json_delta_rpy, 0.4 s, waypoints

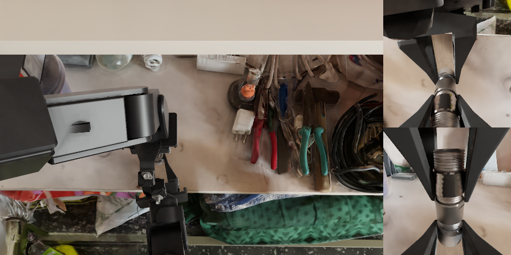R 496 -66 45, 99 17 1, 17 -99 0, 26. L 504 -65 92, 1 -2 -100, -3 100 -2, 26. Camera 241 -154 728, 44 2 -90, 1 -100 -2

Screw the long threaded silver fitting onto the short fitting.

{"right": {"position": {"x": 0.0, "y": 2.1, "z": -1.2}, "rotation": {"roll": 0.4, "pitch": 0.3, "yaw": 0.4}, "grip": 0.00}, "left": {"position": {"x": -6.6, "y": 2.0, "z": -0.9}, "rotation": {"roll": 0.8, "pitch": 0.4, "yaw": -17.5}, "grip": 0.14}}
